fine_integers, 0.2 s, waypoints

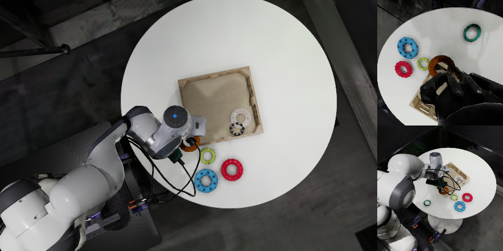R 476 88 101, -1 -11 -99, -35 93 -10, 20. Camera 475 32 1387, 3 6 -100, 91 -40 0
47618,8768,10066,5441,-30549,1668,2021

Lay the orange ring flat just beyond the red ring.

51606,5824,9949,5613,-30482,1631,21
